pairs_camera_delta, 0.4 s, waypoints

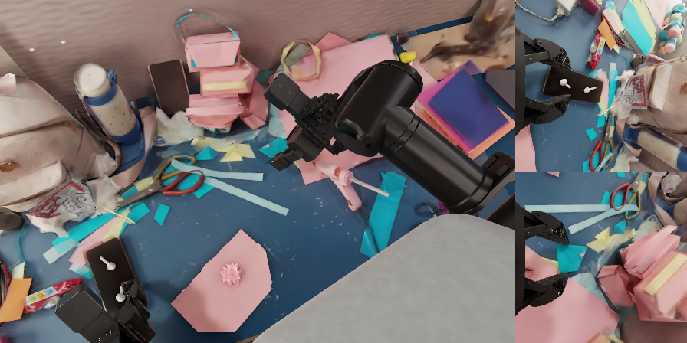R 55 -49 913, -34 13 93, 55 -78 31, 57. L -272 235 769, -43 -17 89, 75 -62 24, 49. Camera 873, 0 -36 -93

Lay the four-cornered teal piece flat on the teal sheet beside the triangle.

R: position x=-5 y=-9 z=-6 rotation rx=+1.1 ry=-0.7 rz=+0.0 grip=-2 | L: position x=+0 y=+0 z=+0 grip=+1
